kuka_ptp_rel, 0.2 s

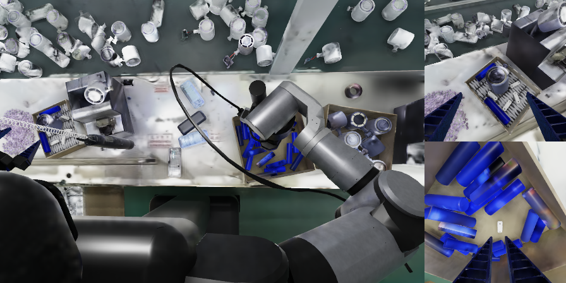R joints -25 -62 44 -106 -50 84 -107, 248 -353 49, -7 -12 -99, 88 -48 -1, 22. L joints 50 71 2 -107 4 -19 43, 243 416 148, 75 -30 -59, -37 -93 1, 103. Camera 154 -198 855, 10 6 -99, 0 -100 -6

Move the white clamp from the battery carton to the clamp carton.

R: PTP_REL {A1 0.08, A2 0.63, A3 0.40, A4 1.16, A5 0.50, A6 -0.77, A7 -0.41}
R: GRIP(21.9)
